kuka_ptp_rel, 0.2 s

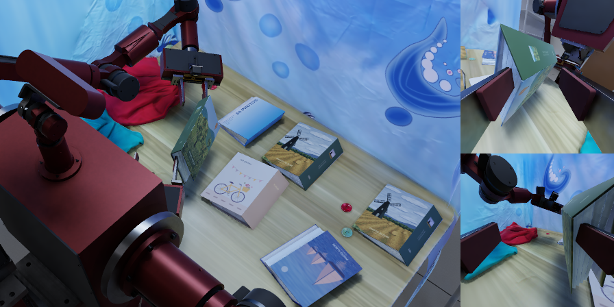R joints 77 -103 -129 -97 0 -2 -19, 278 108 153, 82 57 12, 57 -82 2, 92. L joints -143 -103 81 -44 -69 131 73, 461 151 186, -69 -71 -16, -72 64 28, 52. Camera -256 -593 1300, 46 40 -79, 65 -76 0

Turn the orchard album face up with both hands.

R: PTP_REL {A1 0.36, A2 0.45, A3 0.01, A4 0.20, A5 -1.50, A6 -0.51, A7 -1.41}
R: GRIP(91.0)
L: PTP_REL {A1 0.42, A2 0.17, A3 -0.46, A4 0.16, A5 -0.74, A6 -0.27, A7 2.84}
L: GRIP(50.7)
